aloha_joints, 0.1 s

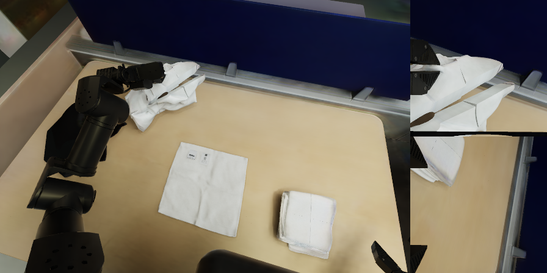R joints 42 -9 -61 -139 -15 38 68, 275 -448 132, 76 32 -57, 39 -92 1, 108. L joints -31 44 -10 -96 -32 24 -59, 650 383 190, 78 -9 -62, -61 -31 -73, 9. Camera 143 65 767, 43 12 -89, 26 -97 0
[-0.535, 0.774, -0.166, -1.669, -0.558, 0.416, -1.032, 0.09, 0.737, -0.151, -1.067, -2.429, -0.256, 0.671, 1.179, 1.00]

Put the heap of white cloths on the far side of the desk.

[-0.536, 0.774, -0.169, -1.663, -0.557, 0.415, -1.033, 0.00, 0.737, -0.151, -1.067, -2.429, -0.256, 0.671, 1.179, 1.00]
